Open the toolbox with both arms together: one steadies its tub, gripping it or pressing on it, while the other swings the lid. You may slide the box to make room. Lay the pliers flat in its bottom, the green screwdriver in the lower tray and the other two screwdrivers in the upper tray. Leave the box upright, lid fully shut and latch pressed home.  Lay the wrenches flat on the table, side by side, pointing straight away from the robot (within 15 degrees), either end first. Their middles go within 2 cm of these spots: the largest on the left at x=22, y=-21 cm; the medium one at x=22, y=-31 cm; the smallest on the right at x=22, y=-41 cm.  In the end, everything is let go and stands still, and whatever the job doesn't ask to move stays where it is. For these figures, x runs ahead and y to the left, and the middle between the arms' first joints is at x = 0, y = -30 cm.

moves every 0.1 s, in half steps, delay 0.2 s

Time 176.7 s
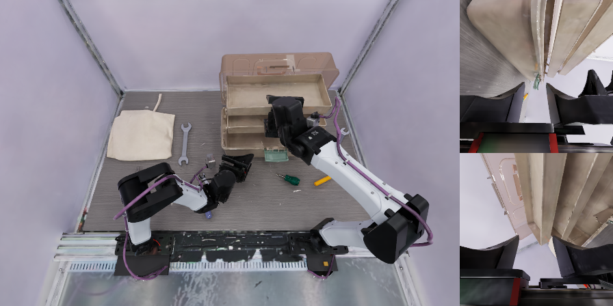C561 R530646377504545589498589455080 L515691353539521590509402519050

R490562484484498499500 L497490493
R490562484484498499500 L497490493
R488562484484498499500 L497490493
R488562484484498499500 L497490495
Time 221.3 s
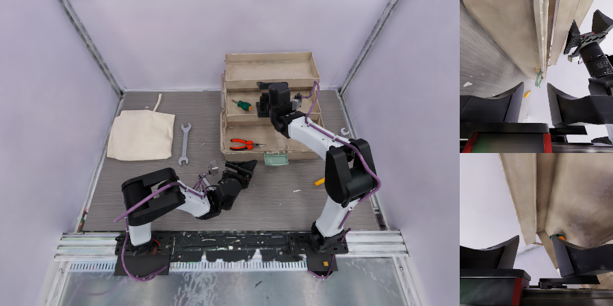C561 R526664413496539592502592462079 L518692347537521590511402519054

R508498503 L492492513503492496500
R506502503 L492492513503492496500
R504502501 L492494513503492496500
R504502501 L492494513503492496500
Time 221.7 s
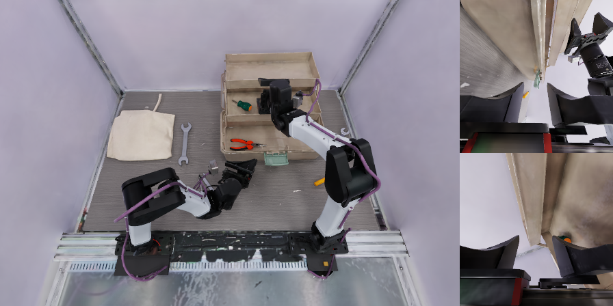C561 R527661414497536593501593464079 L518692347537521591509402518054

R504504501 L490494513503492496500
R504502501 L490494513502492498500
R504502501 L490494511502492498500
R504504501 L490496511502492498500
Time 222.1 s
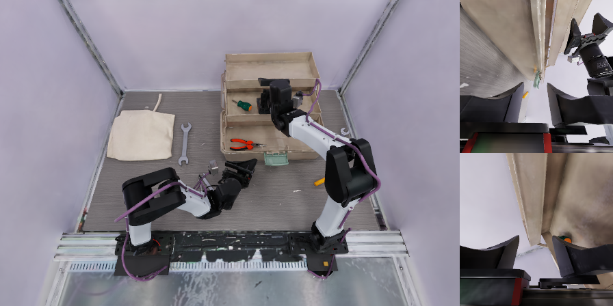C561 R527661414497536593501593464079 L518692348537520591509402518054

R504504501 L490496511502492498500
R504504501 L490496511502492498500
R504504501 L490496511502492498500
R504504501 L490496511502492498500
R504504501 L492496509500494498500
R504504501 L495498507
R502504500 L497498506
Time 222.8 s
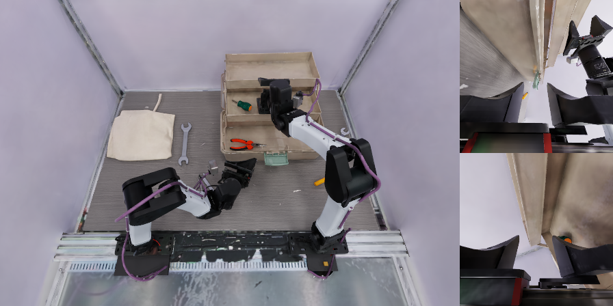C561 R527661415497536593501593464079 L517691348535519592508402518054

R502504500
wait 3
L512502514500500500506
L522508528500500502506
L528514541500500502505
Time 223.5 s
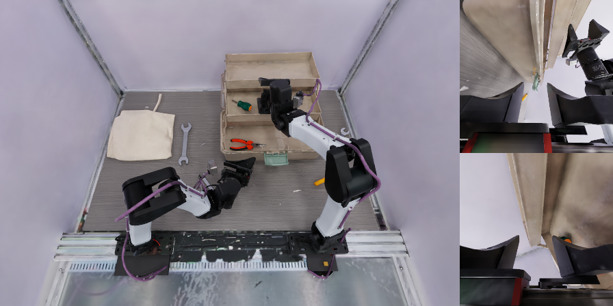C561 R528661415498536593501593464079 L517691349534519592507402518055

L527522543499502506500
L522526536496504510500
L521524532496506512500
L518520527496508512500
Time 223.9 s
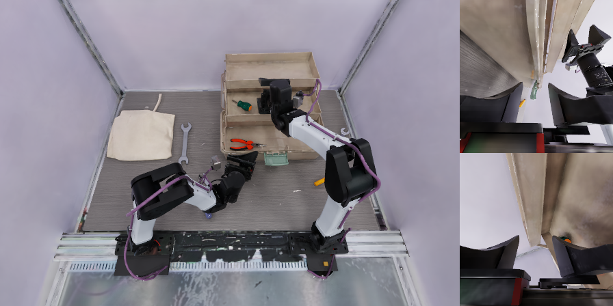C561 R528662415498536593501593464079 L520692356531518593505402518059

L516520529496508512500
L512522516496510512500
L512522504496510512500
R499510518498500498500 L509518497498508512500
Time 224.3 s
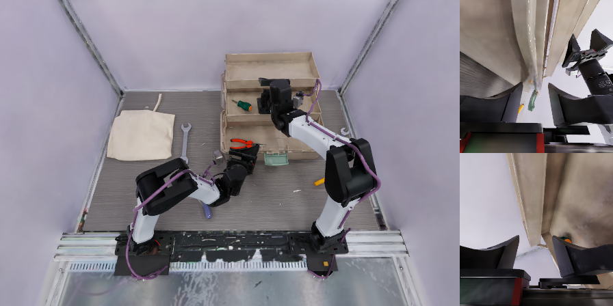C561 R528662415498536593501593464079 L521692362530519594504402518059

R496518538497500495500 L507516497498506512500
R496520552 L504518490498506512460
R495512556 L502520486498506512460
R496508548 L502516486501504508460
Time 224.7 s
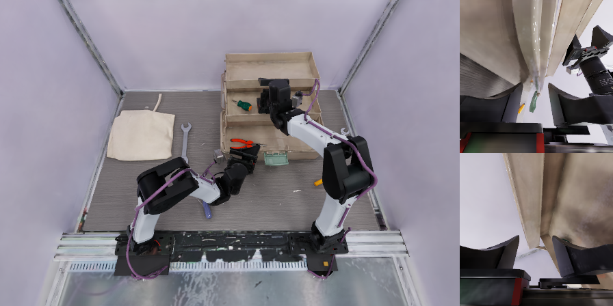C561 R528664418499537593501593463079 L522694363531520593506402519054

R497506546 L497516483502504511466
R493514543499494496500 L490534484499504518477
R491522541497494495500 L488548486496504522487
R490516525496492497500 L488552486496504522488
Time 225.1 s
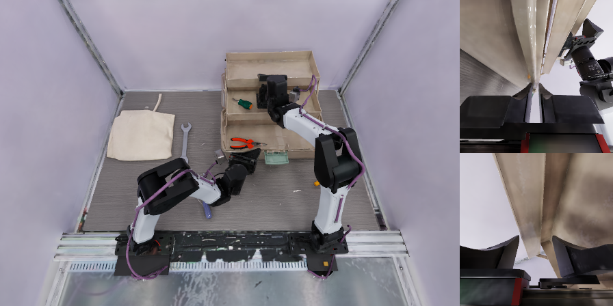C561 R528667427501536593500593464079 L523691362533516593499402517014

R490506511496492497500 L488550486496504522488
R490496498496492497460 L488550486496504522490
R490490496498492498460 L488550486494504521490
R491492494497492495460 L488550486494504521490
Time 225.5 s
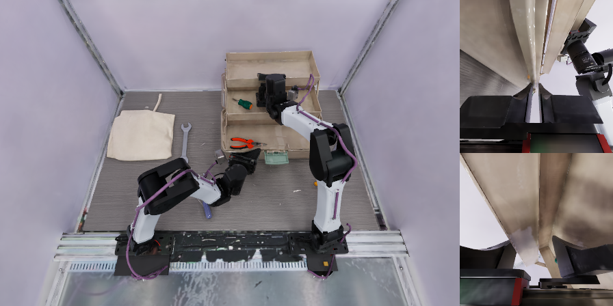C561 R528670431501537593500593463073 L523691362533516593499401517013

R490516486489494494482 L488550486494504521490
R490516486488494496482 L488550486494504521490
R490516486488494496482 L488550486494504521490
R490516486490494496490 L488550486494504521490
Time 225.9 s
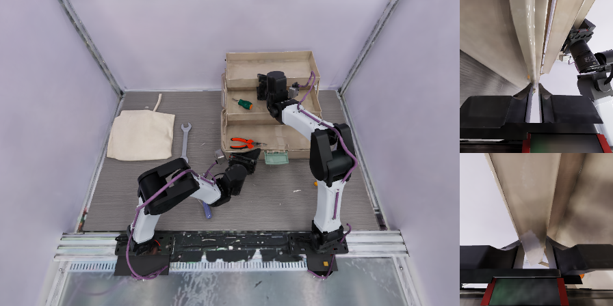C561 R528667432501534594500594466044 L523691362533516593499401517013

R490516486490494496490 L488550486494504521490
R490516486490494496490 L488550488494504521490
R490516486490494496490 L488548488494504521490
R490516486490494496490 L488548488494502521490
R490516486490494496490 L488548488494502521490
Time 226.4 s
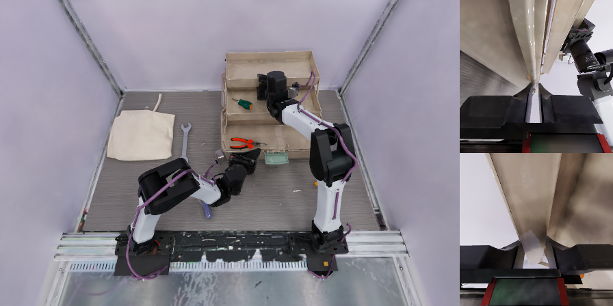C561 R528667432501534594500594466044 L523691362533515593500401516013

R492516487490494496490 L488550488492502521490
R494516487490496496490 L488550488492502521490
R496516487490496496490 L488548488492502521490
R496514487490496496490 L488548488492502521490
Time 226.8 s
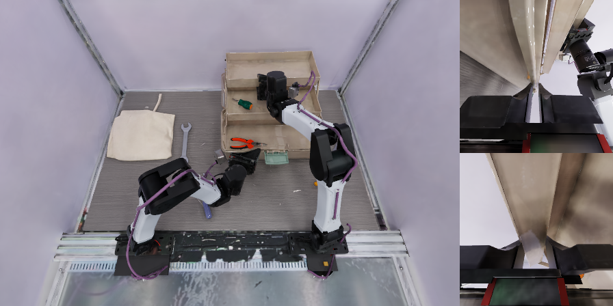C561 R528667432501535594501594465044 L523691362533515593500401516013

R498516489490496496490 L488548488492502521490
R498516488490496496490 L488550488492502521490
R498516488490496496490 L488550488492502521490
R498514488490496496490 L488548488492502521490
R496516487490496496490 L488548488492502521490
R496516487490496496490 L488548488492502521490
R496516487490496496490 L488548488492502521490
R498516489490496496490 L488548488492502521490
R498516489490496496490 L488548488492502521490
R498516489492496497490 L488548488492502521490
R496516489492496497490 L488548488492502521490
R496514489492496497490 L488548488492502521490
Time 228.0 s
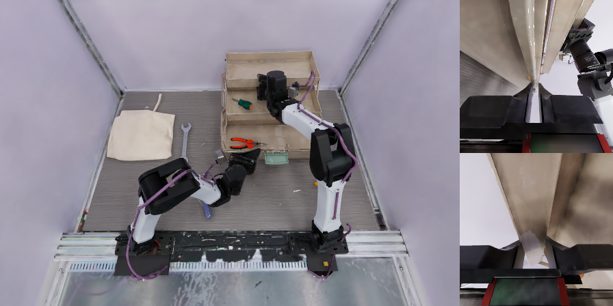C561 R528667432501535594501594465044 L523691362533515593500401516013

R496514489492496497490 L488548488492502521490
R498500475492496497490 L488548486492502521490
R500484462492496497490 L488548484492502521490
R502470448492496497490 L488548484492502521490
R504458438494498497490 L488548486492502521490
R503450430 L487546490492502521490
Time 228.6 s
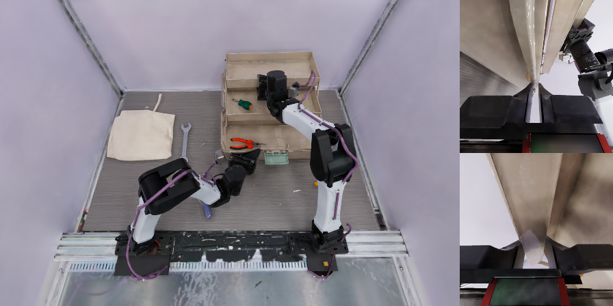C561 R528667431500537593501593463043 L523690361534514593499401515013

R502444425 L487546494492500521490
R499444419 L487546496491500521490
R499450417 L486546498491500519490
R500454415505500497490 L486546498491500519490
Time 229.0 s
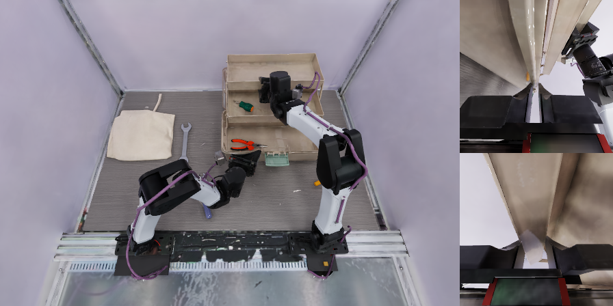C561 R529664424499540592501592460043 L523690360535514593500401515013

R500460415505500495490 L486546498491500519490
R499466417505500495490 L485546506491500521490
R501472417505500495490 L486546514491500521490
R501480417505500495490 L484546522491500521490
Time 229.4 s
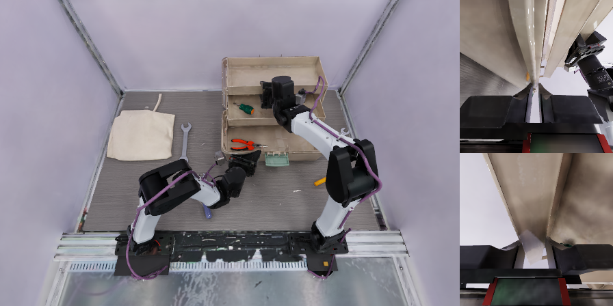C561 R529660413498540591501591460043 L523690360535514593500401515013

R502484415505502495490 L485546528491500519490
R501492417505502495490 L485544528491498519490
R503496421505502495490 L485544528493498519490
R502502423507502495490 L485544528493498519490
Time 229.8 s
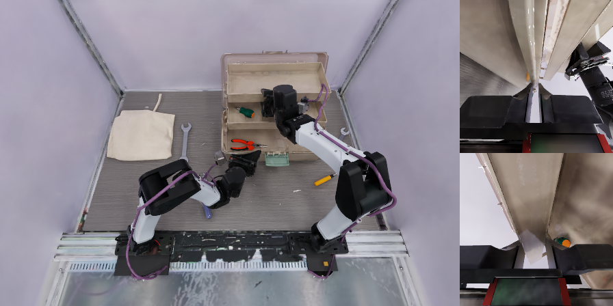C561 R529660402498541591501591459043 L523690360535514593500401515013

R504506426507502495490 L483544528493498519490
R503508430507502495490 L483546528491498521490
R502508436507502495490 L483546528491498521490
R503500456507504495490 L483546528491498521490
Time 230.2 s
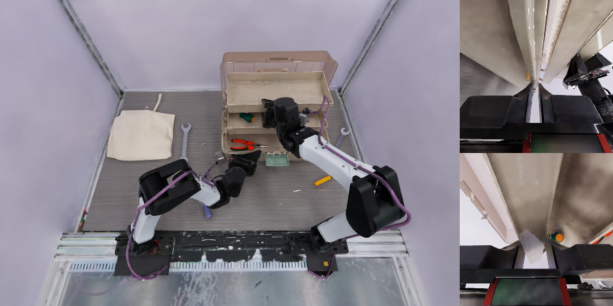C561 R529662392497541591501591459042 L523690360535513593500401515013

R502492474509504495490 L483544528492496521490
R504482490509504495490 L483546528492496521490
R503480494511502494490 L484544526491496519490
R503480494511502494490 L486544526491498519490
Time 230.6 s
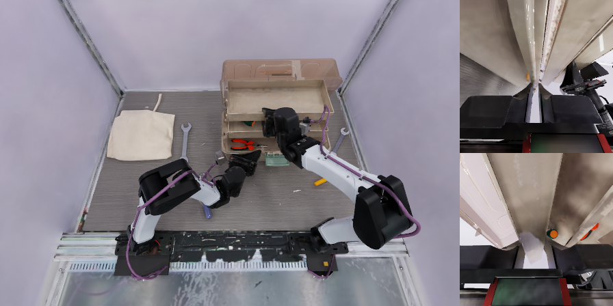C561 R530665385497542591501591458042 L524690360536514592500401515013

R503480494511502494490 L486544526491498519490
R503480494511502494490 L486544526491498519490
R503480494511502494490 L484544526491496521490
R503480496511502494490 L484544526492496521490
R502478500509502495490 L484544526491496519490
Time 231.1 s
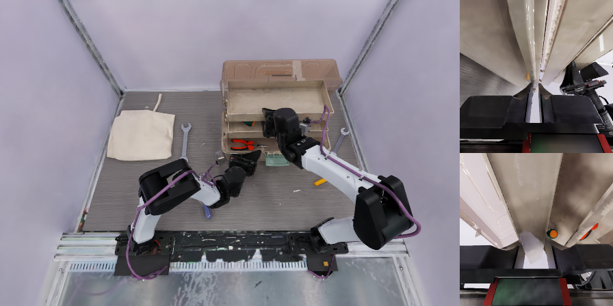C561 R530665385497542591501591458042 L524690360536514592500401515013

R501474504509502495490 L486546526491498519490
R503474505509502495490 L486544526491498519490
R503474505509502495490 L486544526491498521490
R501468516509502495490 L484544526491496521490
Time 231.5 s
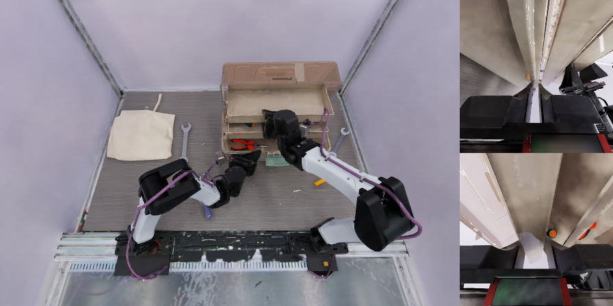C561 R530666384497542591501591458042 L524690360536514592500401515013

R501460529509502495490 L484544526492496521490
R501460529509502495490 L484546526491496521490
R501460529509502495490 L486546526491498519490
R501460529511502496490 L486544526491498521490
R501460529513502496490 L486544526491498519490
R502460527513502496490 L486546524491496521490
R502460525512502498490 L486544522492496521490
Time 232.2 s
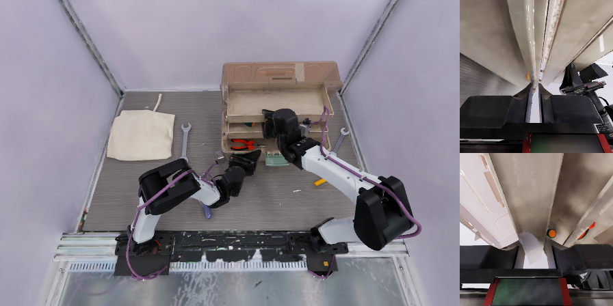C561 R530666384498544590501590456042 L523690361536514592500401515013

R502460525513502496490 L486544522492496521490
R502460525513502496490 L486544522492496521490
R502452535512502498490 L486544522493496519490
R502446547514502498490 L486544522493496519490
R500446547514502498490 L484544522491496521490
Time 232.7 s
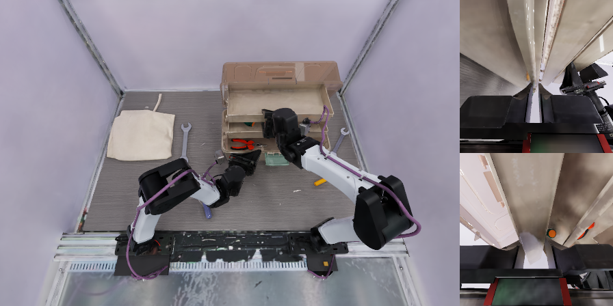C561 R529666385498544590502590456042 L523690361536514592500401515013

R499446540516500499490 L487546520491496521490
R499450532516500501490 L487546516491496521490
R499452528516500501490 L487546516491496521490
R499452528516500501490 L487544516491496521490
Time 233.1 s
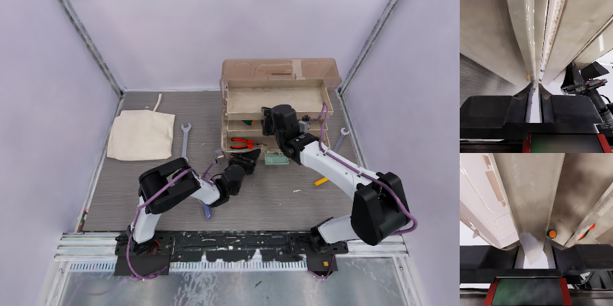C561 R529665387499545589503589455042 L523690362536513592500401514013

R499452528516500501490 L487546516491496521490
R499452528516500501490 L487544516491496521490
R499452528516500501490 L487544516491496521490
R500452526516500501490 L487546516491496521490
R498456522516500501490 L487546516491496521490
